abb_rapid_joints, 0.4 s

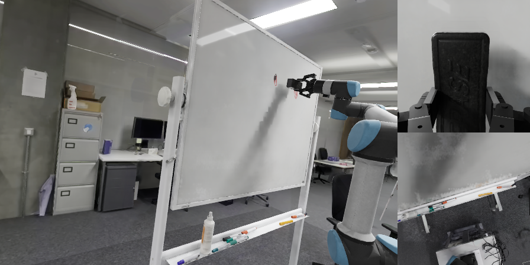R joints -231 -94 74 -170 -38 98, 549 -161 866, 99 1 11, 11 0 -99, 43. Camera -117 1057 576, 78 -62 -5, -61 -78 14
MoveAbsJ [-231.3,-94.1,74.1,-169.7,-38.3,97.8], vmax, fine, tool0;
g_MoveTo 42.6;

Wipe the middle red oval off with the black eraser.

MoveAbsJ [-241.7,-106.0,105.1,-203.5,-32.5,110.7], vmax, fine, tool0;
g_MoveTo 3.1;
